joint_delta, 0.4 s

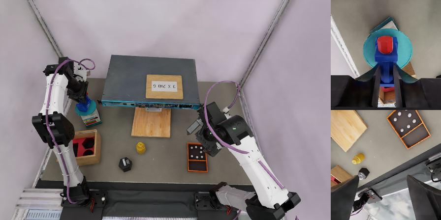R joints 32 67 86 -86 11 74, 187 -193 278, 41 4 -91, -63 -70 -32, 88. L joints 10 125 131 -79 6 18, 443 380 187, 30 -6 -95, -15 -99 1, 22. Camera -140 -46 964, 57 -1 -82, 2 -100 3

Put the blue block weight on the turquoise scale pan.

R500500500500500500499 L499472453539504503478
